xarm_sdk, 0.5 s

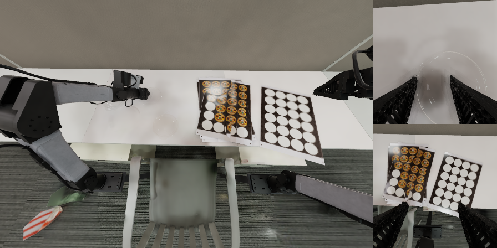R 275 -443 315, 48 0 -88, 0 -100 0, 94. L 511 282 21, 65 -19 -74, -20 -98 7, 63. Camera 53 2 562, 40 0 -91, 1 -100 0
right.set_servo_cartesian([274.7, -442.7, 314.8, -179.8, -28.8, 0.0])
right.set_gripper_position(850)
left.set_servo_cartesian([510.7, 281.8, 21.3, 174.5, -42.0, -8.1])
left.set_gripper_position(570)

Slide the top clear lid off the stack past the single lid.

left.set_servo_cartesian([483.3, 173.5, 13.7, 173.5, -39.6, -4.8])
left.set_gripper_position(578)
